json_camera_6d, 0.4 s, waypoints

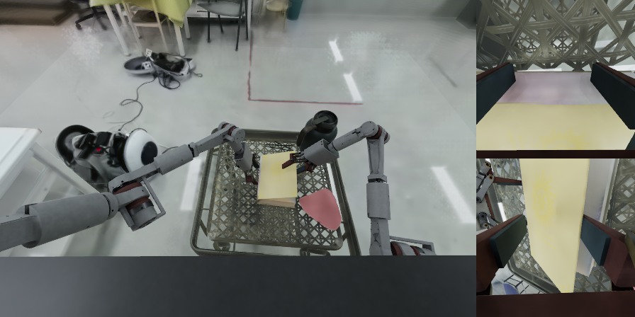R 210 44 840, -57 42 71, 81 43 40, 57. L 84 78 930, 41 57 71, 13 -81 57, 78. Base. Head 0 55. Camera 819, 0 -58 -82
{"right": {"position": [0.210, 0.044, 0.840], "rotation": [0.139, -0.803, 0.580, 0.812, 0.427, 0.397], "gripper": 0.057}, "left": {"position": [0.084, 0.078, 0.930], "rotation": [-0.902, 0.144, 0.408, 0.130, -0.809, 0.573], "gripper": 0.078}, "base": [0.000, 0.000, 0.000], "head": [0.000, 0.959]}

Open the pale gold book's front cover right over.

{"right": {"position": [0.163, 0.007, 0.801], "rotation": [0.126, -0.805, 0.580, 0.812, 0.419, 0.406], "gripper": 0.056}, "left": {"position": [0.085, 0.078, 0.930], "rotation": [-0.899, 0.153, 0.409, 0.124, -0.809, 0.575], "gripper": 0.078}, "base": [0.000, 0.000, -0.001], "head": [0.000, 0.958]}
